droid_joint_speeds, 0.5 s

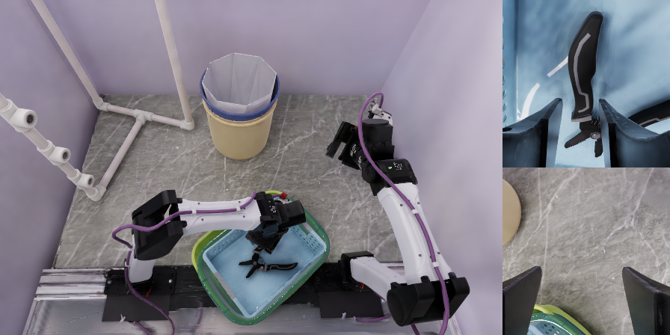R joints 6 61 64 -42 8 25, 302 -280 241, 78 -5 -62, -26 -93 -26, 80. L joints -74 112 84 -56 -7 -38, 94 -47 56, 14 -9 -99, -59 -81 -1, 36. Camera -170 16 954, 51 -4 -86, -2 -100 3

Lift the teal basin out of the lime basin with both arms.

[0.01, -0.12, -0.13, -0.10, -0.24, -0.36, 0.58, 0.00, -0.04, 0.43, -0.47, 0.00, 0.00, 0.60]
